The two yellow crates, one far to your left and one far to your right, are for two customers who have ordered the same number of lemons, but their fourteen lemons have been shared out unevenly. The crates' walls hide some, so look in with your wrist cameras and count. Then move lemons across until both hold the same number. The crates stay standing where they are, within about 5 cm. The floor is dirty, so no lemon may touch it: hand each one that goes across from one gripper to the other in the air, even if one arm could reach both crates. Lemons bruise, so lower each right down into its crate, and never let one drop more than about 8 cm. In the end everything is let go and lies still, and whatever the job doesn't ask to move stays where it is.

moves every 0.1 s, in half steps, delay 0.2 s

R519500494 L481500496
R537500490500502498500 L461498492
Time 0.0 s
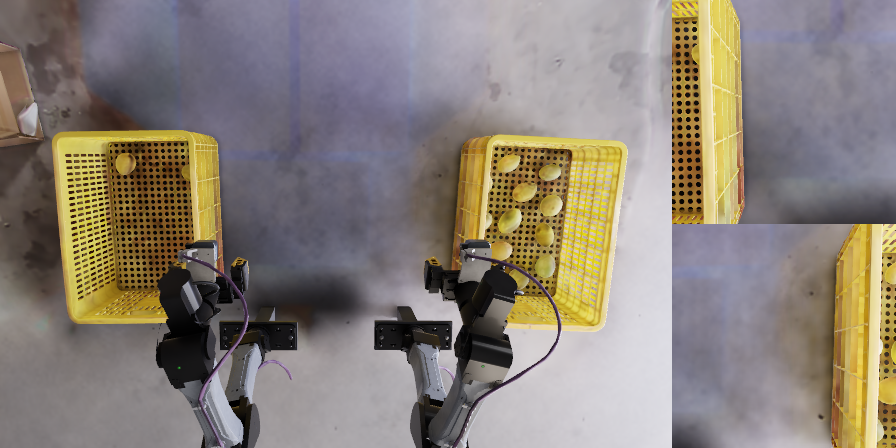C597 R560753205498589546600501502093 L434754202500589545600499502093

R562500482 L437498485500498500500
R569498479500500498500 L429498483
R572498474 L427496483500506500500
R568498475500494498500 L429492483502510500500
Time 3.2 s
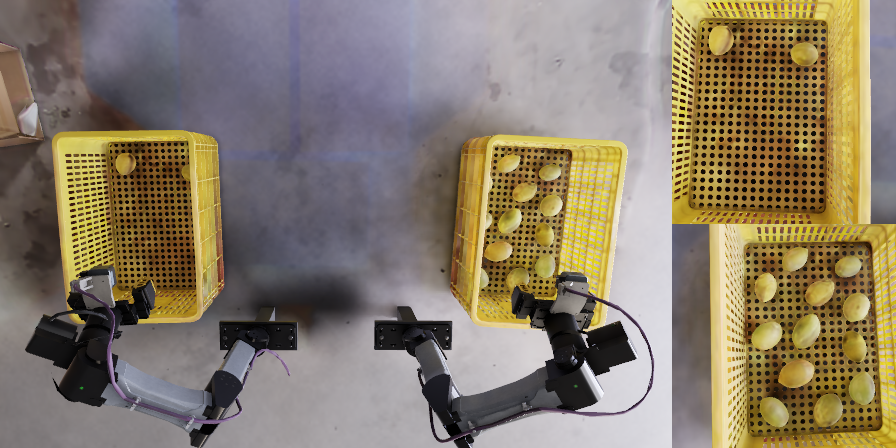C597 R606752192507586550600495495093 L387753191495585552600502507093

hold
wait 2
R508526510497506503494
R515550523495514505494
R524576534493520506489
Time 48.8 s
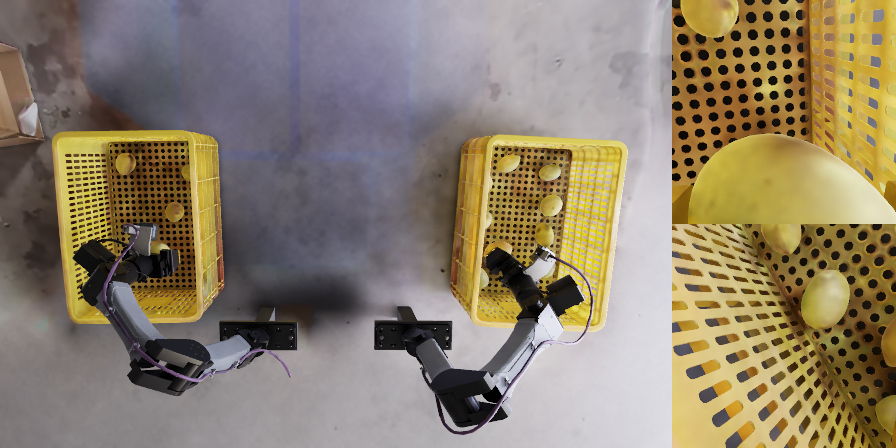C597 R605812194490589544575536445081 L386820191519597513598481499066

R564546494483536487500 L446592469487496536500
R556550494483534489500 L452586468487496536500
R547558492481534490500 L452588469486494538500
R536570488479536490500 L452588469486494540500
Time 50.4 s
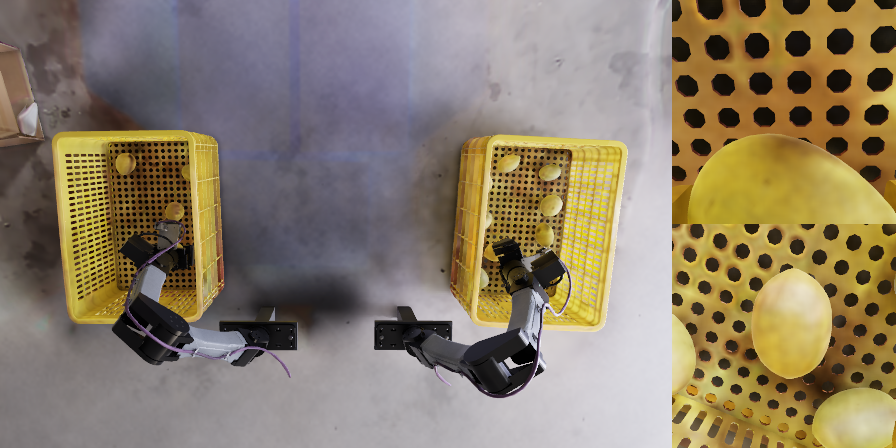C597 R616843186511599510537505407081 L380862185492600503600508499066

R507524503492508493500 L480518484493492516500
R507524503492508493500 L478518484493492516500
R507520505494506493500 L478514484493492516500
R508514507496504493500 L478508482493492516500
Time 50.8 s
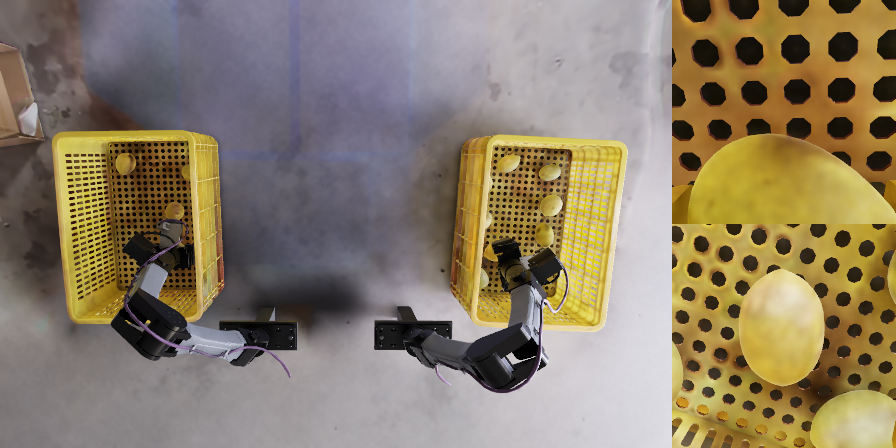C597 R616846186512599506534502406081 L380865185491600503600509499066

R506510507497502495500 L478502484493492516500
R505508505497502495500 L478500484493492516500
R503508505 L480500482493492514500
R503508505 L482500482491492514500
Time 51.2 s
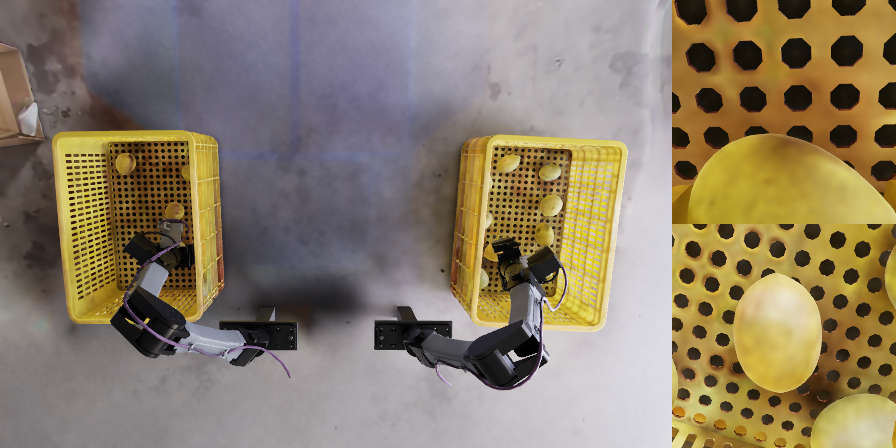C597 R616847186513599506532501405081 L379866185491600504600509499066

R503508505 L486500481492492512500
R505504503 L490500484493494508500
R504500501 L494500489495496505500
R504498501 L494500493
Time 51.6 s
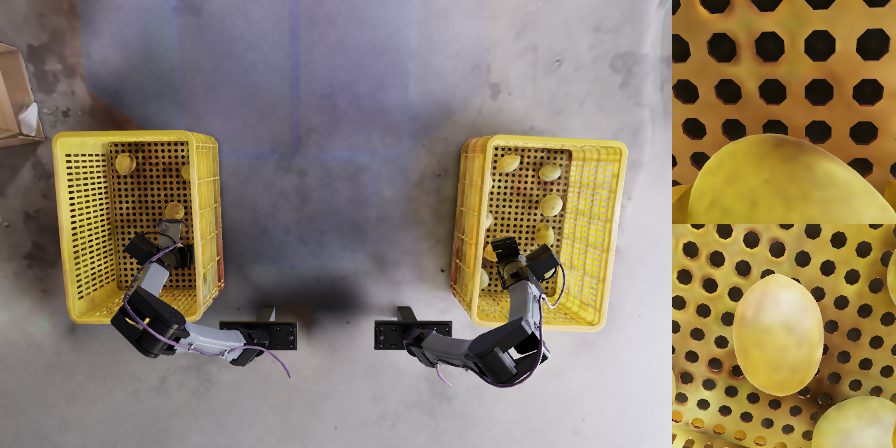C597 R616848186514599504532499405081 L378867183486599501599514501066

L497500497
hold
hold
hold
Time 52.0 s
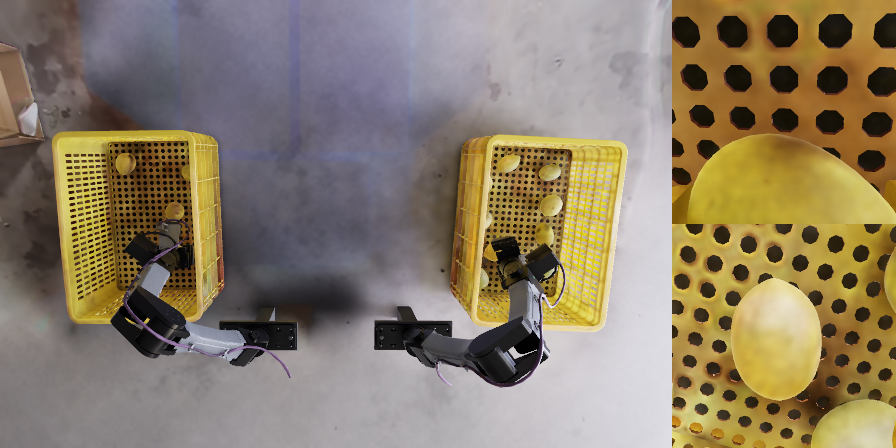C597 R617848186515599504531499405081 L377866183484599499599516502066

R508528507 L502500500500500498523
R515556511 L502500500500500498523
R515556511 L502500500500500498514
R519558514
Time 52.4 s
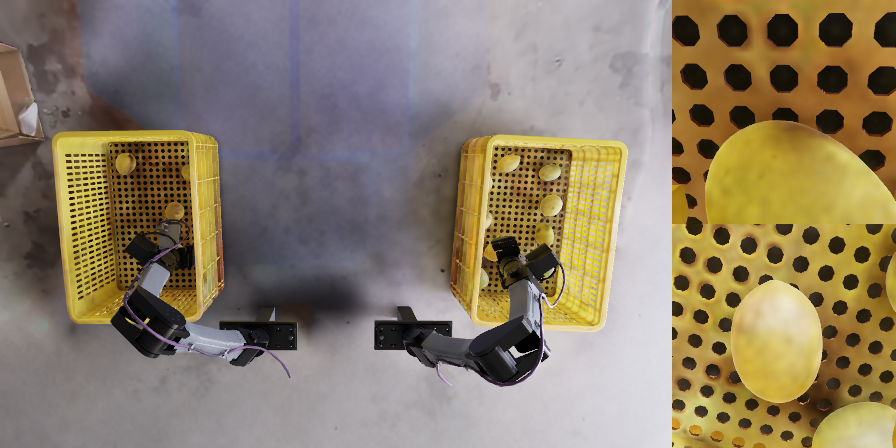C597 R616854185513599502532498405081 L377866183484599499599516502087

R527556521507498492500
R531566522507498492500
R524562517505498495500
R524548517507498494500
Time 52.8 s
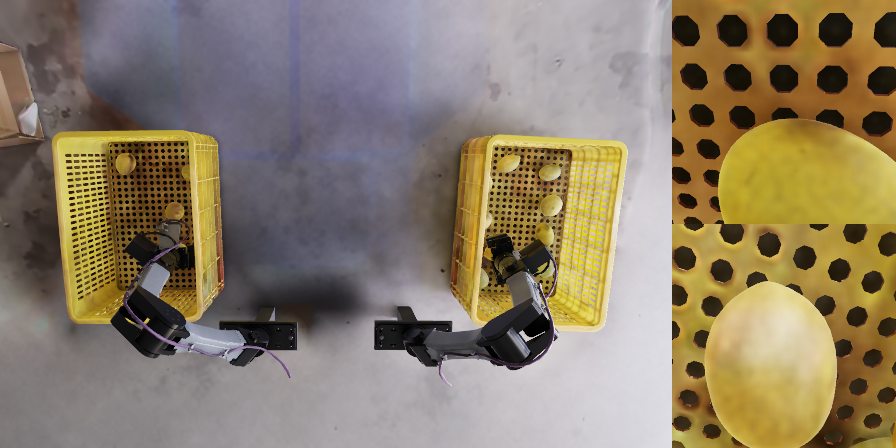C597 R617864186512599501532497405081 L377866183484599499599516502087

R526522517507498492500
R524508517507498492500
R521500514505498495494
R516500509503498497494
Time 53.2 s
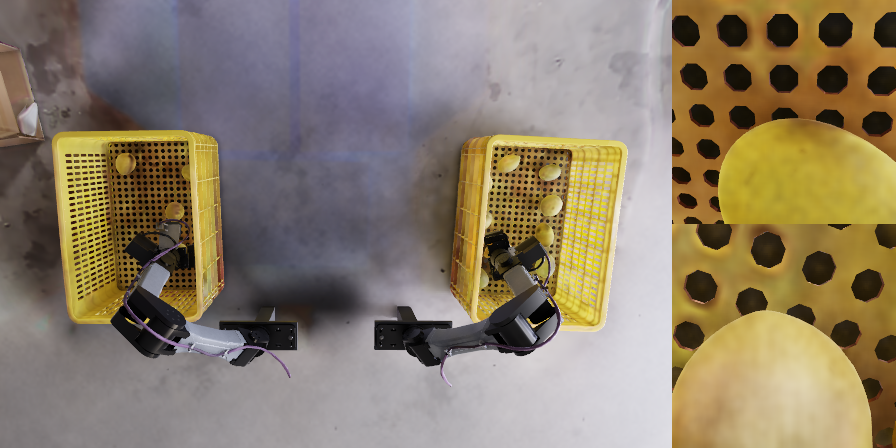C597 R617870187513599502532498405081 L377866183484599499599516502087

R513500505503498497489
R509500504502498500489
R509502502502498500489
R507502503502498500489
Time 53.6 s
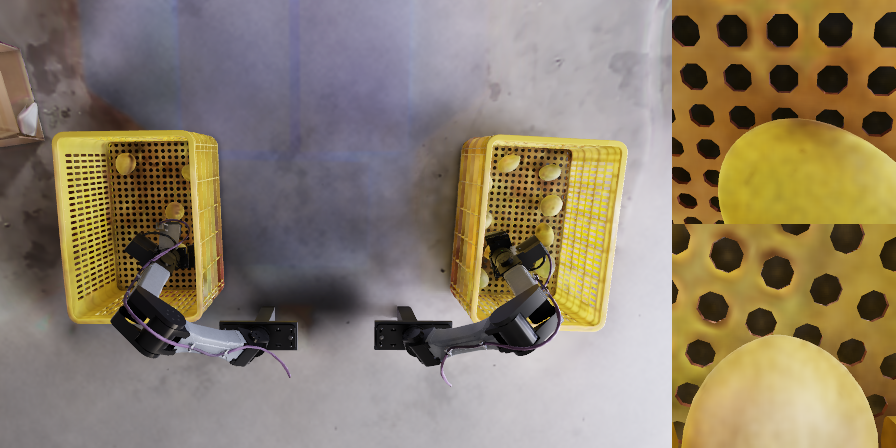C597 R619870188515599504531499405067 L377866183484599499599516502087

R504500501500498500489
R501500504502498500489
R501500504502500502489
R499500504502500502489
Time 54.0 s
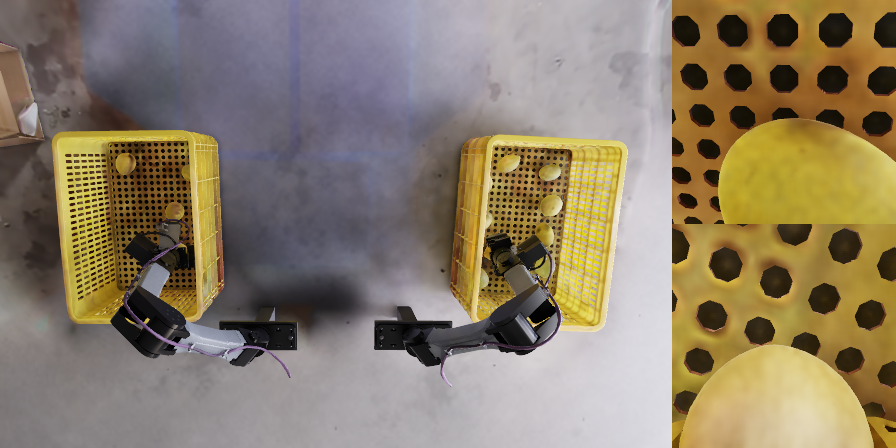C597 R619870188516599503532498405056 L377866183484599499599516502087

R501500504502500502494
R501500504502500502494
R498462502502500502494 L502472502
R494426501502500502504 L504444501
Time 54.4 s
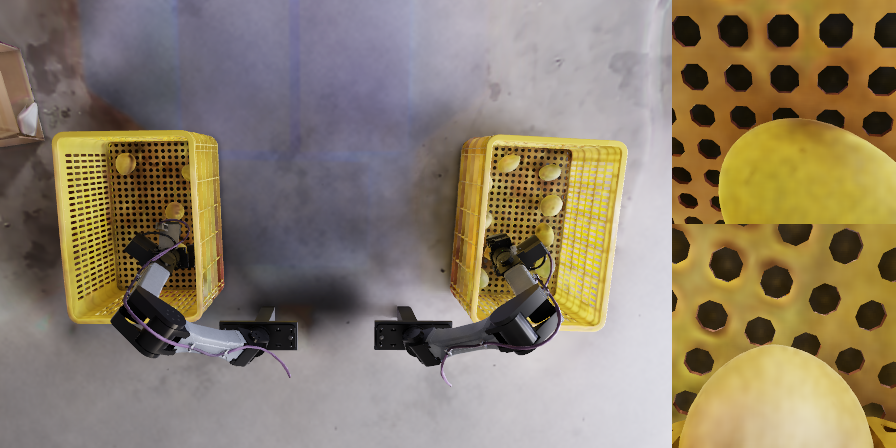C597 R619870188516599503532498405055 L377866183484599499599516502087

R492388508510484500500 L509408502503500495500
R490356512518470498500 L506374509506500490500
R482350510520458500500 L513362513508500480500
R470360503519452504500 L524366515507500468500
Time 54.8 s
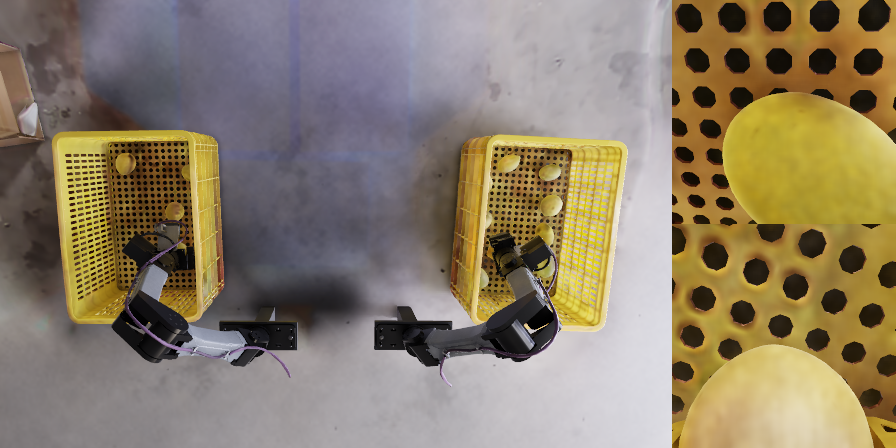C597 R621858191518598510538503407055 L377858183486599499599514502087

R455374500518450508500 L535374511507498459500
R443378502519448510500 L548376502506498452500
R438378505519446510500 L556374502505500450500
R439374511522444507500 L559368506505500450500
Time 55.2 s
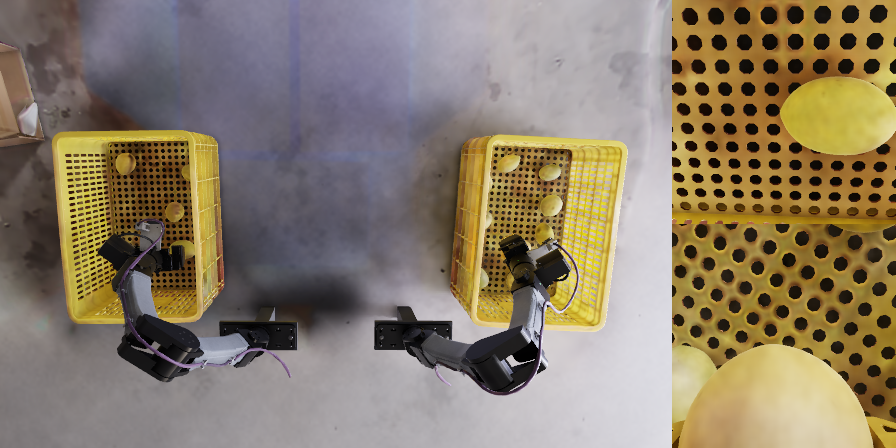C597 R620835195514595528560514421055 L376837188501600504600499504087

R443370519524444505500 L561364509508502451500
R444366525527446502500 L566362510510502451500
R436368526529446502500 L572366513510502451500
R426372525529446502500 L580370517512502450500
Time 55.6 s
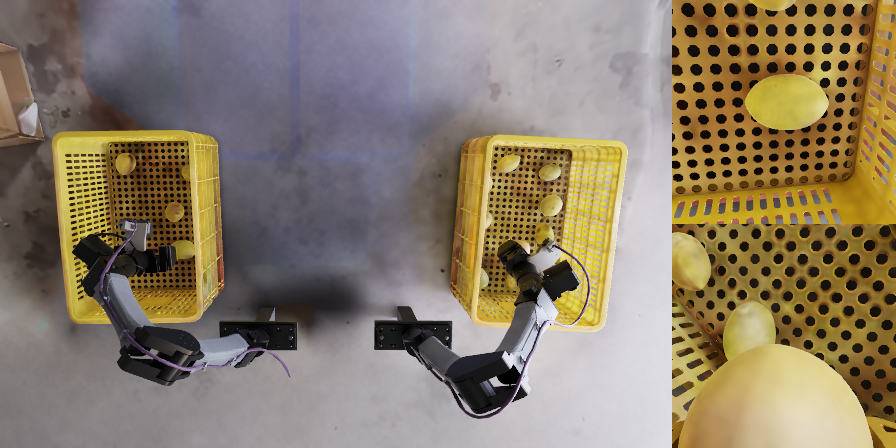C597 R614818198504591541578523442055 L379819192519598508598481505087

R411384526529446504500 L595386524510504453500
R400392528531446503500 L608402527509504455500
R391408528529448504500 L619426527508506461500
R386418531529448504500 L619438529507506468500
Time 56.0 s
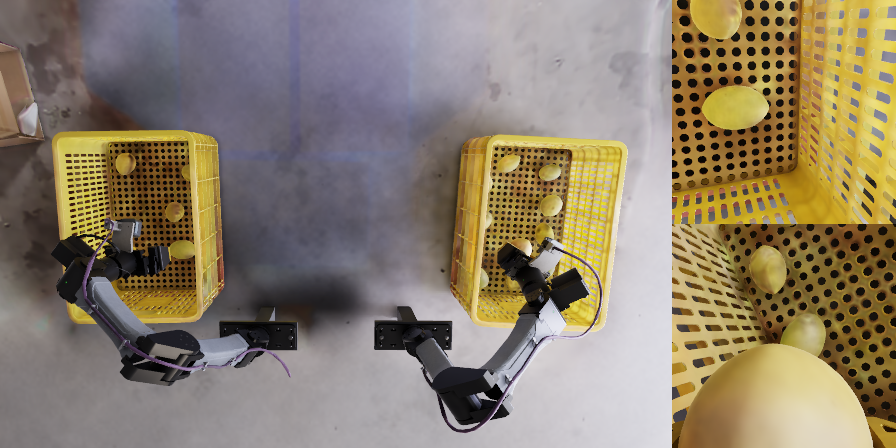C597 R607805201495586551588528461055 L385805196532594512594467504087

R403432525528458504500 L599446521507502478500
R402444521528460504500 L596448516506502482494
R398452518528460504500 L601454511504502483494
R399460516524464505500 L594462508502502483495
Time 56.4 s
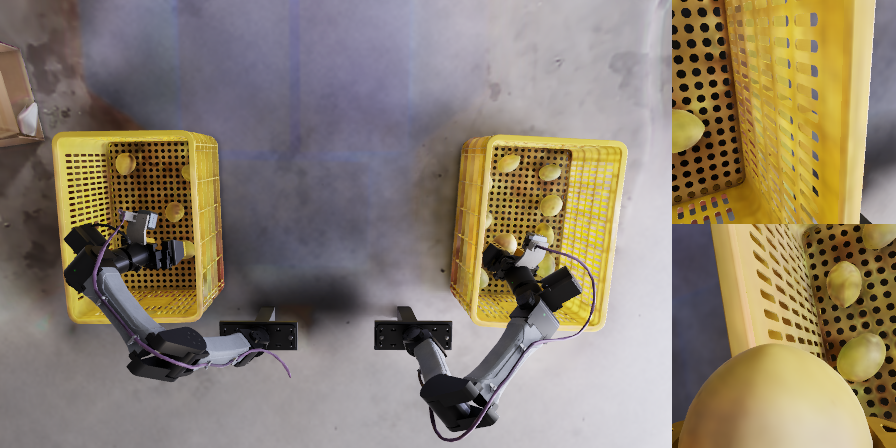C597 R594797206482579558594531487055 L399800202542590513591458499084

R390472512524462505500 L598466507502502481500
R388480510524462507500 L598468507502502481500
R396482511524464505500 L593470504500502482500
R399480516528464504500 L594472508500504482500
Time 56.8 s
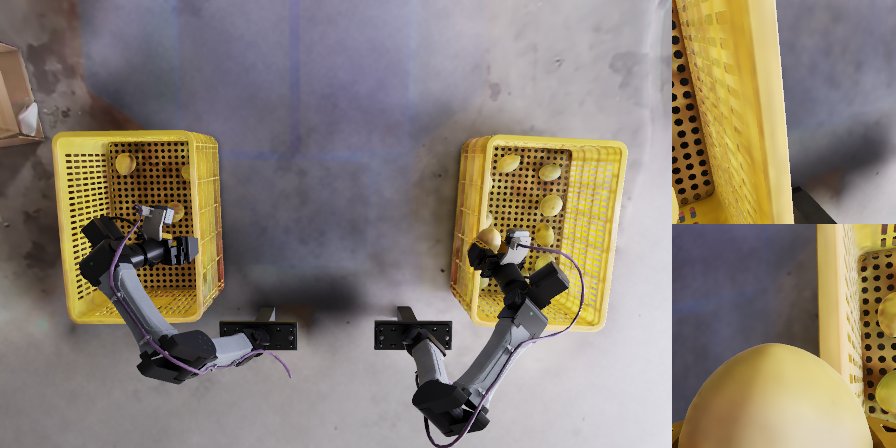C597 R581795209471575560594533504055 L409798205547588511588453497081

R402480519531464501500 L594474508500504482500
R405482517531466501500 L589476505500504480500
R403482517533464503500 L592476507498504480500
R402482519533464503500 L592474509497504478500
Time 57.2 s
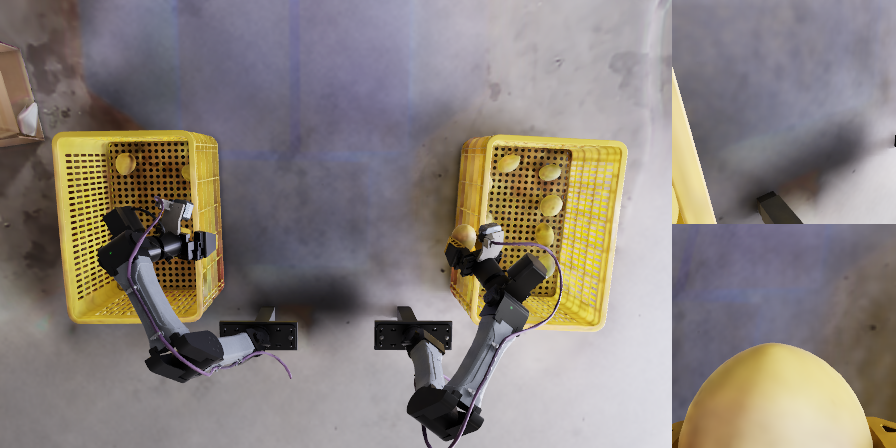C597 R567796211459570559591534522055 L421798208552585507585448494081

R407484516533464503500 L590476507497506478500
R405484515534464505500 L592478507495506477500
R405484515534464505500 L593482506492506475500
R408484512534466505500 L589486503491504475500
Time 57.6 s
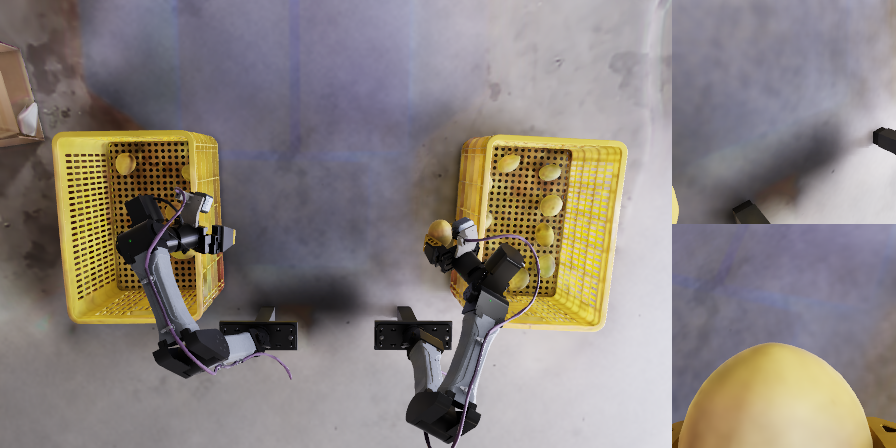C597 R555798213449564557586533540055 L431796211557582504582444490081

R406484512534464505500 L591490505488506474500
R404486511532464507500 L589494505486506472500
R410486510530466508500 L585496506486504472500
R408492510529466510500 L586492508488504474500
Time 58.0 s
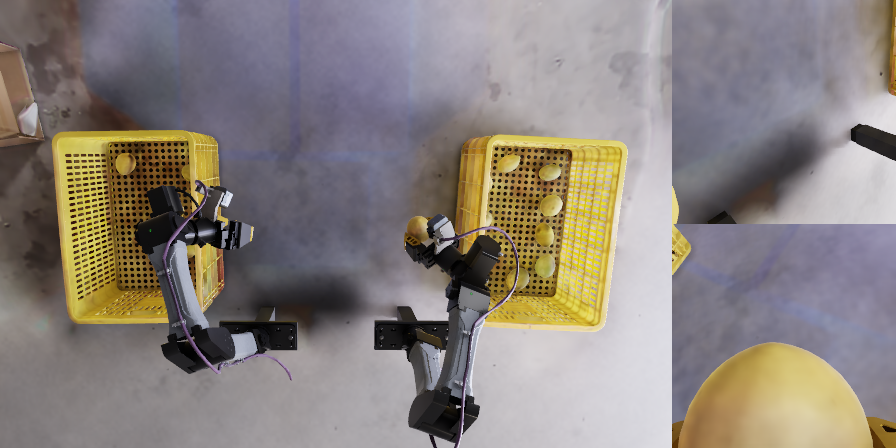C597 R541799215439558554577527558055 L443796214562578498577438487081

R408498508527466510500 L586488510490504474500
R409500506525468511500 L583488513492504475500
R407496506525466511500 L583490513492504473500
R407496506527466512500 L585490514492504473500
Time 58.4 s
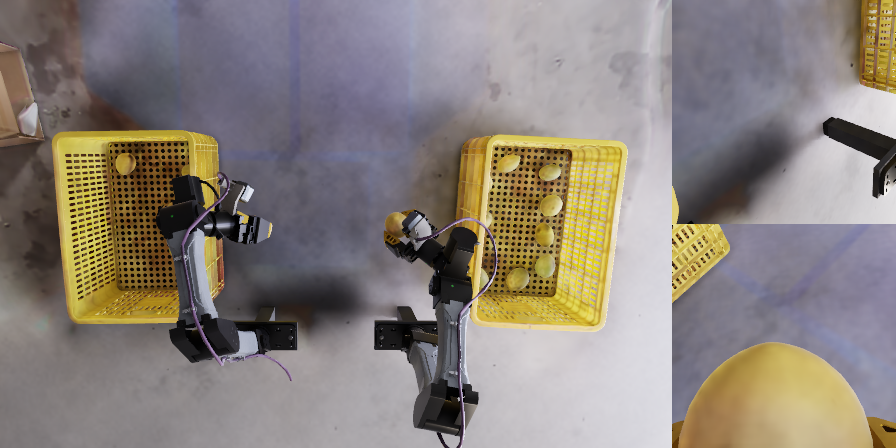C597 R528801217429552547565522573055 L455797215568573491571431487081

R411494505527466512500 L581490515492502475500
R408494502527466512500 L583490517494502475500
R408492500527466512500 L582490517494502475500
R412492499525468513500 L576490520497502476500
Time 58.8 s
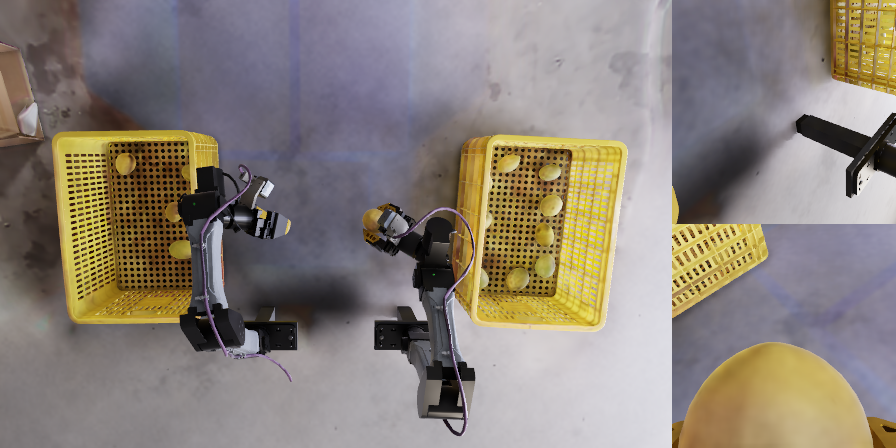C597 R515805218421547539551516584055 L466797217573566485565425488081

R434486498521476512500 L557490516500500480500
R445478502521480512500 L550488514500500482500
R450474505521482512500 L544488513498500482500
R449476503521480510500 L544490513498500482500
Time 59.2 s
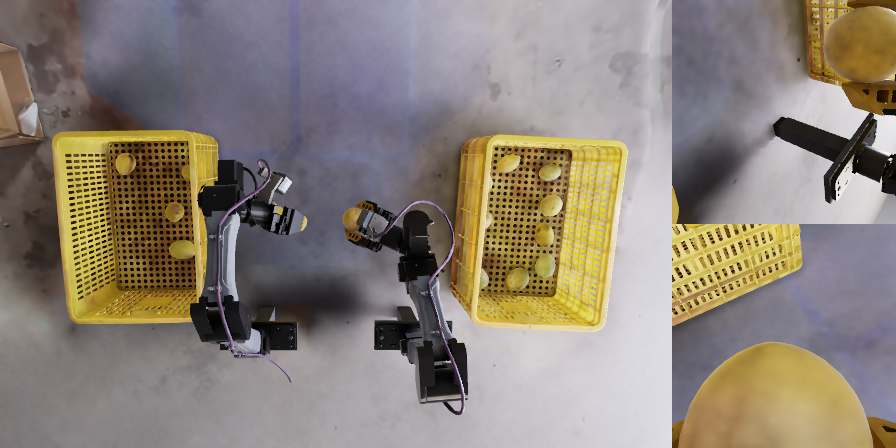C597 R505808218416544532540511591055 L474798218577561482560421488081

R451474502519482510500 L543492511499500484500
R458468505519484510500 L539492508499500484500
R462466506519484510500 L533490509501500485500
R464468504517484511500 L531490510501500485500
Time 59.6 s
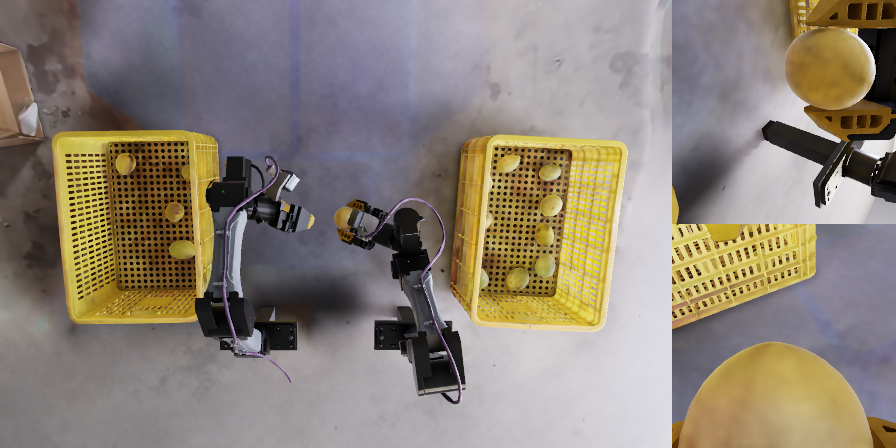C597 R500810218414542528534509594055 L479798219579558480557419488081

R466470501516486509500 L528490508499500486500
R465472499516486509500 L530490508499500486500
R467472501516486509500 L528492506499500488500
R474470502516488509500 L523492503499500488500
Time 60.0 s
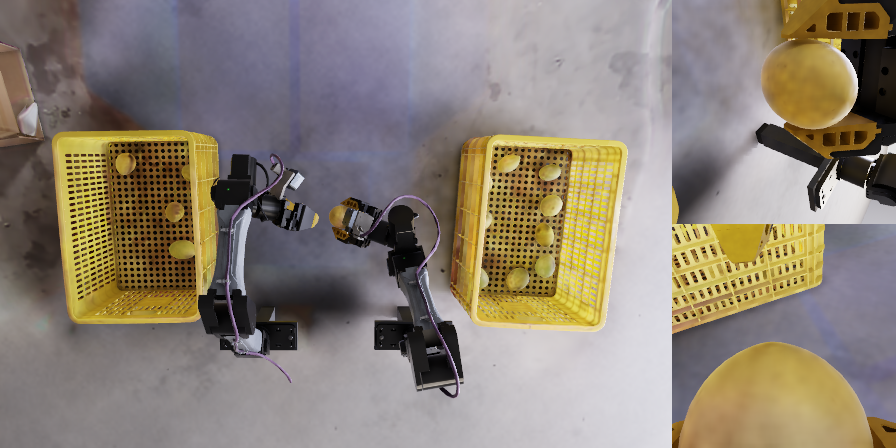C597 R496810218412540525530507595055 L482798220580556479555417488081

R480468502514490509500 L519490504500498490500
R484466500514490509500 L515490505500498490500
R484468500514490507500 L515490505502498489500
R484468500514492507500 L515490505502500489500
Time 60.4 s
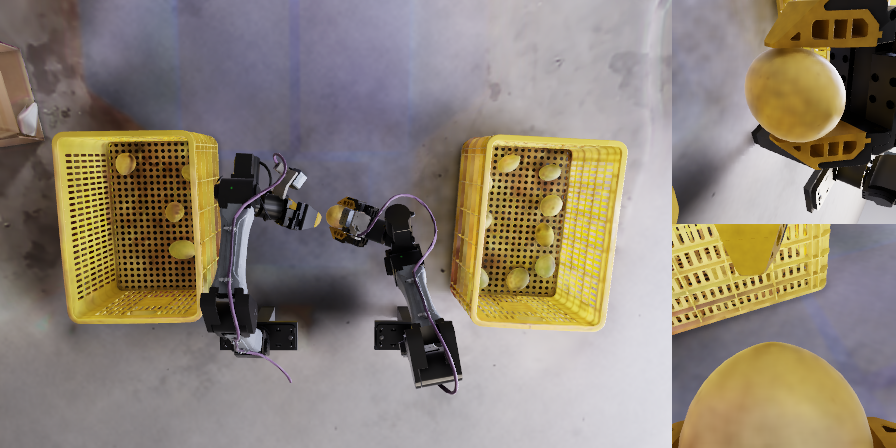C597 R495810219412540525529506595055 L482798220580556479555417489081

R485472499511492506500 L513492503502500491500
R489478498509496504500 L509496502
R496484499505498503500 L504498499
R498488500
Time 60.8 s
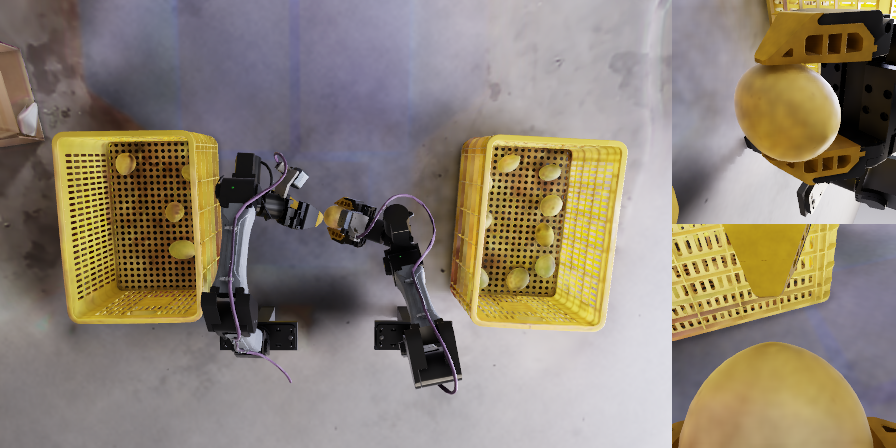C597 R493808219410537523526503597055 L484797221582553480552415489081

R500490500
R502492500
R502494500
R502496500
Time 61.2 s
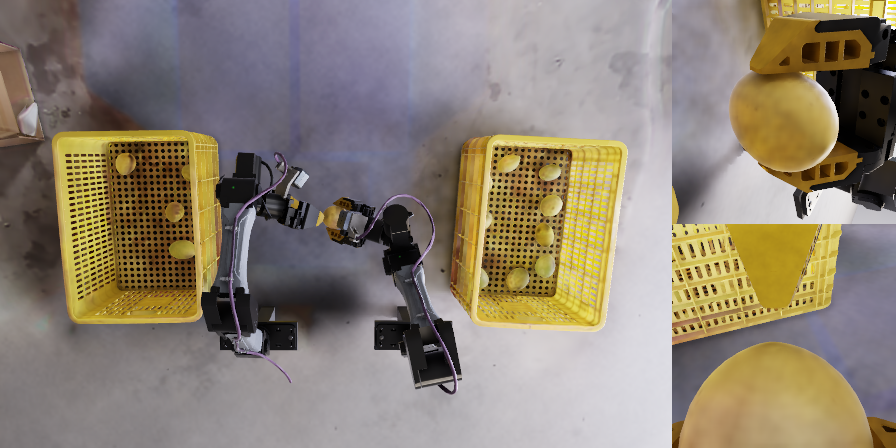C597 R493807219409536523525502597055 L484796221583552480551415489081

hold
hold
hold
hold
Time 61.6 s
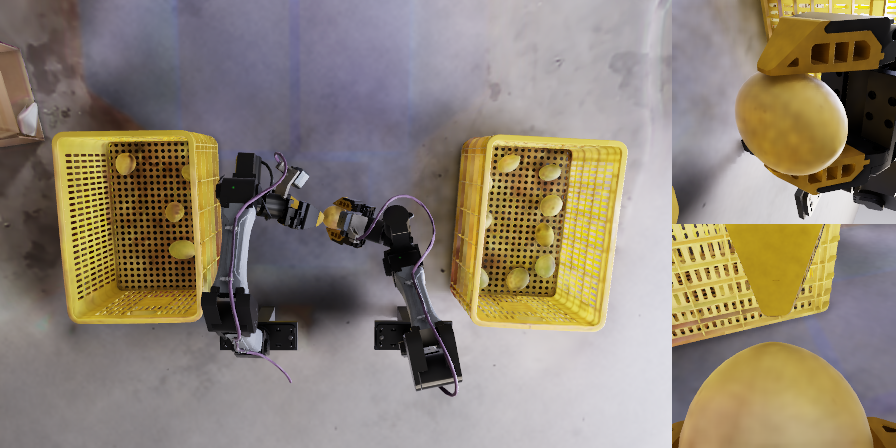C597 R493806219409535523525501597055 L484796221583552480551415488081

hold
hold
hold
hold
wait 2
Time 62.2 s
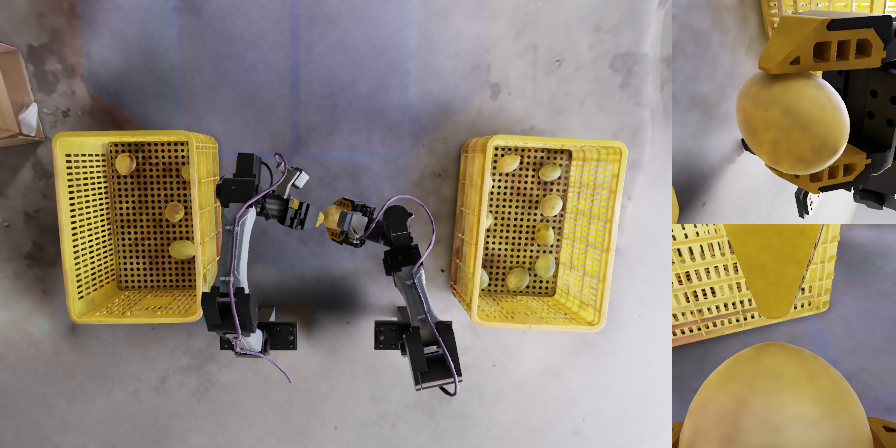C597 R493806219409535523525501597055 L484797221583552480551415488081

L524514497
L548526496
L570536491
L576534493
L562522503504494499500
L550508512508492498500
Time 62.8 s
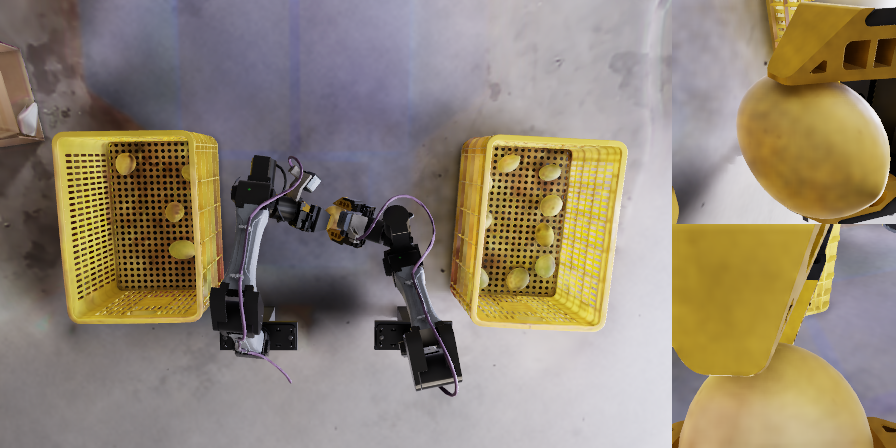C597 R493806219409535523525501597055 L493805216581552475552415489081

L529494518510492498500
L516484519510492498500
L506478517510492498494
L503476516508494500494
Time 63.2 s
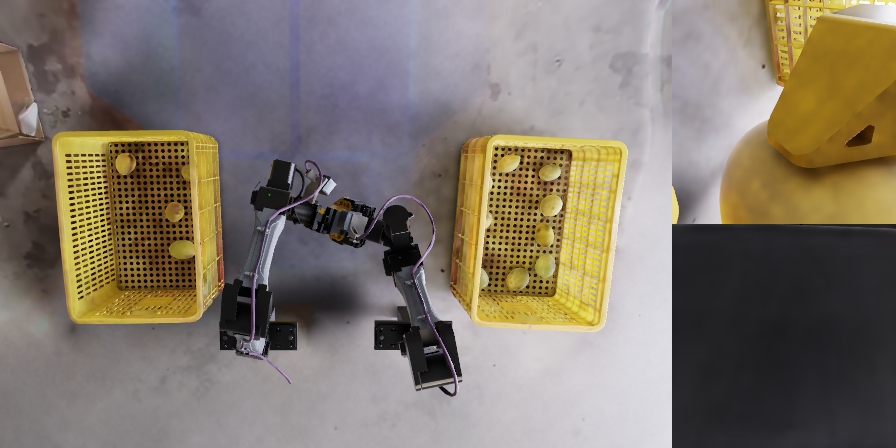C597 R493806219410536523526502597055 L499809216582552476551415490080

L501476514508496500489
L499480515508496500489
L497482513508496500489
L498488511506498501489
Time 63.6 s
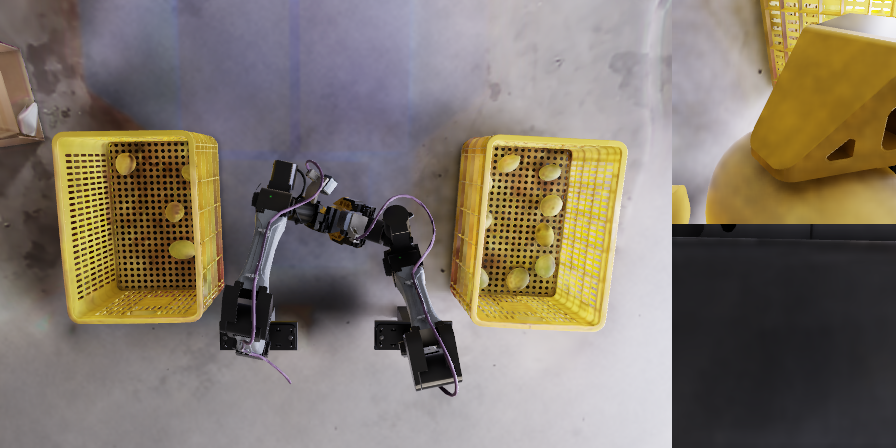C597 R493806219410536523526502597055 L500808216583551477550414490067

L497492507504498501489
L497494505502498502489
L497496505502498502494
R500504498 L499496504502498500494
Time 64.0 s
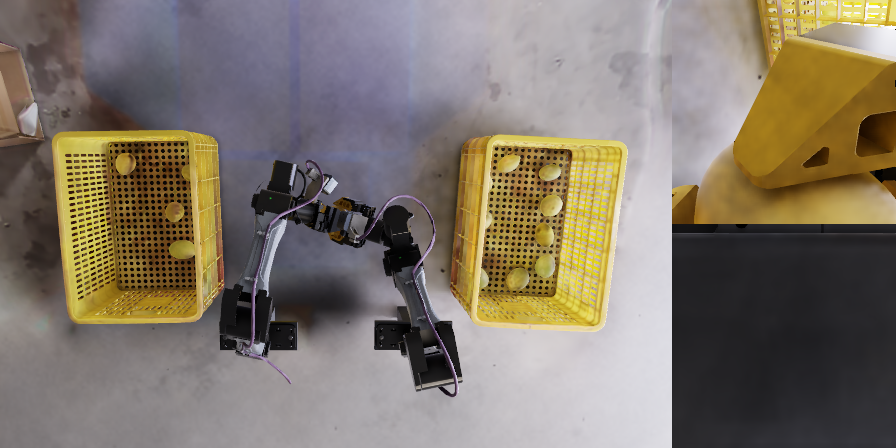C597 R493805219409535524526501597055 L500807217583552479551415488062

R502504498498500498528 L498498502500500500494
R505504497498500498528 L498498502500500500504
R513502495498500498517 L490492502
R521500493 L482484504
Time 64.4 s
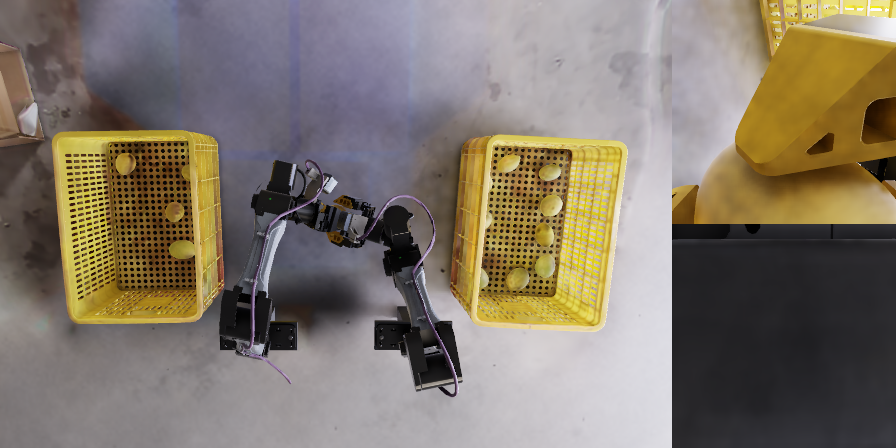C597 R493805219409534523525501597082 L500807218582553480552415488062

R546498488492506493500 L459472507502500500500
R570498483486512491500 L439462509505500503500
R581500476481516488500 L428460506505500505500
R583510467474516485500 L422462501506500509500
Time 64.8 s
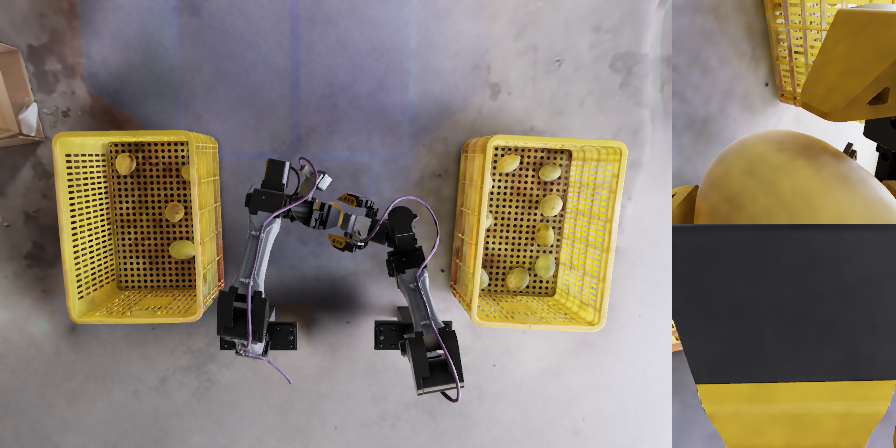C597 R498801219409534525527500596082 L494805221582554484553416488062

R581524460466518485500 L421464495508502510500
R581530458464518483500 L421466493509502512500
R583526457462520484500 L419470495511502512500
R583522459464520483500 L419474495511502514500
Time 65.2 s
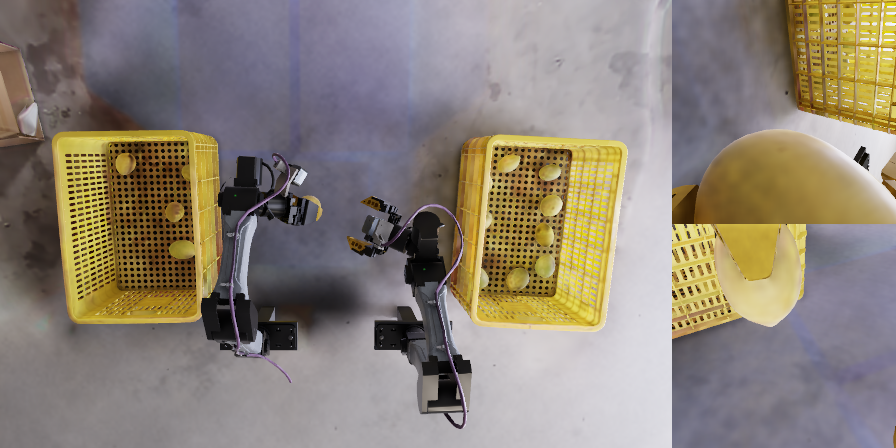C597 R512798216415541533538507592082 L479801225579561492559421486062

R582518464466520483500 L421476495511502514500
R583514467468520483500 L419478493511502514500
R584514465467520481500 L419480493511502514500
R584514461465520481500 L419480495511502512500
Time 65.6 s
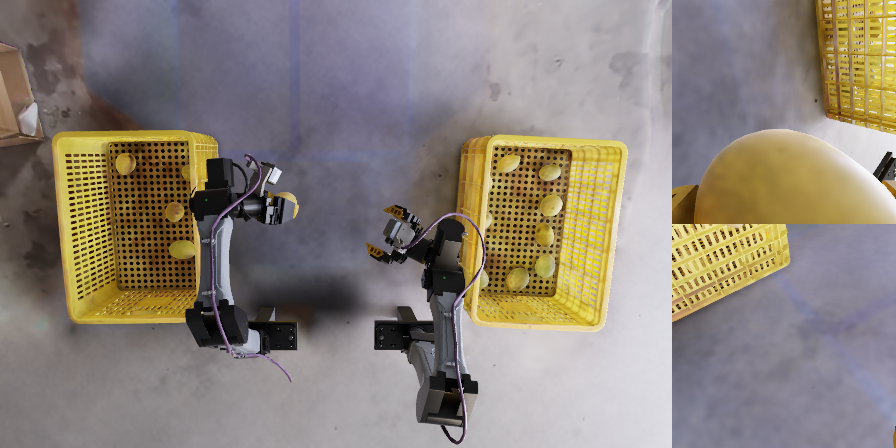C597 R524797213420548537548515586082 L466799227575566500565426484062

R583514459465520481500 L421482493511504512500
R580514456466520483500 L421482495511504514500
R580514456466518483500 L423486492509504512500
R578512454464518483500 L423488492509504512500
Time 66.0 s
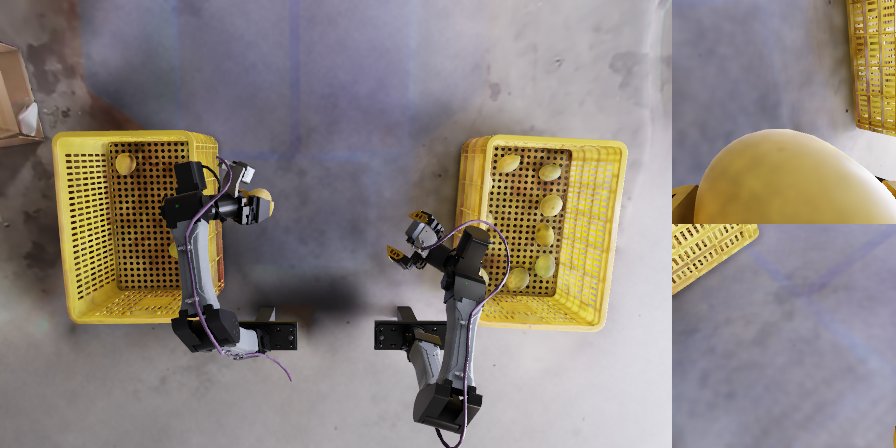C597 R538797211428556541560519578082 L451797229569572508572433481062

R580510452464516485500 L421492493509504512500
R577514450462516486500 L423496494509504512500
R576518446459516489500 L421500497506504511500
R574524445457516491500 L421506497506504511500
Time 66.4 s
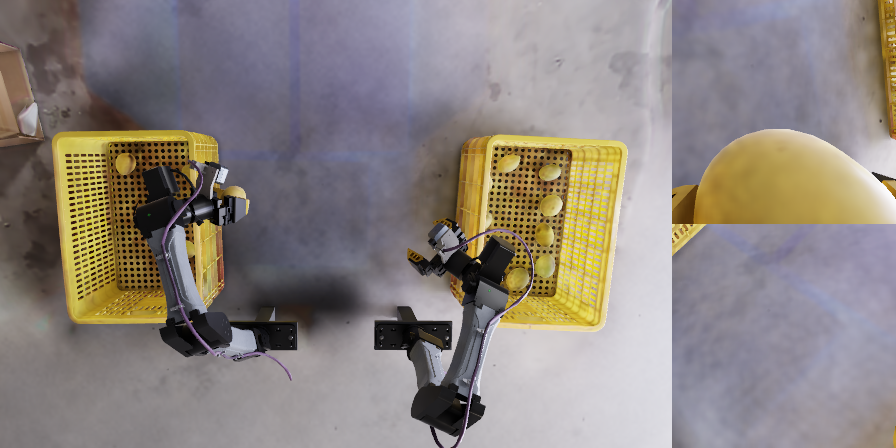C597 R553795208440566545572521566082 L434794231561577519579442478062

R572526445456516493500 L424512498504504509500
R572524445456514493500 L424524500500506508500
R572522445456514493500 L423530505499506506500
R570522444456514495500 L425532504499506506500
